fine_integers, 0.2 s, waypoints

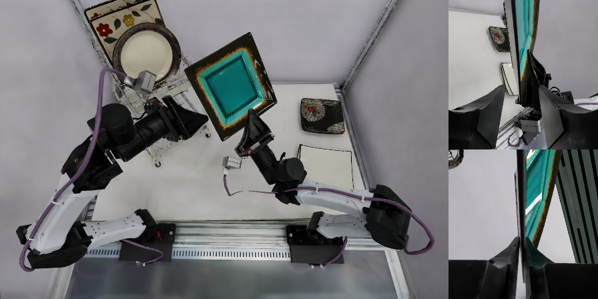R 250 -44 418, 65 56 51, -40 -31 86, 6. L 188 91 490, 73 -67 -12, -47 -62 63, 44. Camera -171 15 969, 49 1 -87, 2 -100 -1
24954,-4433,41823,5186,11657,20115,609,18791,9110,48981,18609,-575,12492,4446

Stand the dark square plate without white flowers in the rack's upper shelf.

24845,-4619,42120,5207,11468,20201,0,19278,9758,48228,18542,-597,12544,4452
